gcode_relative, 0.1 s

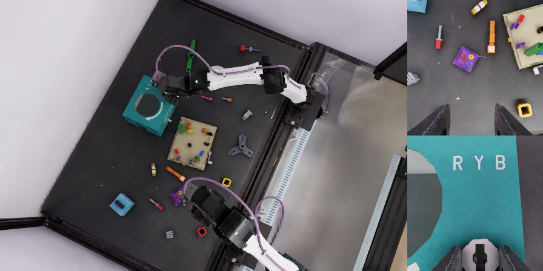R 517 -76 131, 58 1 -81, 1 -100 -1, 25. L 217 255 290, 49 -7 -87, -13 -99 0, 31. Camera 192 275 1369, 9 -20 -98, -90 -43 0

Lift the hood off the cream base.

T1 G91 G1 X-0.2 Y-0.5 Z-1.1 A0.0 B0.0 C0.0 S0.0
T2 G91 G1 X0.0 Y0.0 Z0.0 A0.0 B0.0 C0.0 S30.2
